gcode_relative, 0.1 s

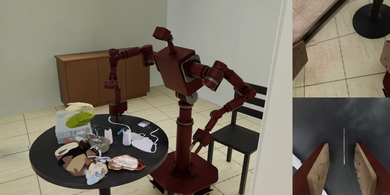R 539 -131 12, 0 -1 -100, -97 -26 0, 23. L 267 407 -54, 68 0 -73, -25 -94 -23, 74. Base. Camera 1314 1502 850, -50 -80 -34, -85 53 0

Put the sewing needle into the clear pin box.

T1 G91 G1 X-0.8 Y-0.3 Z0.0 A-0.1 B0.2 C0.0 S0.0
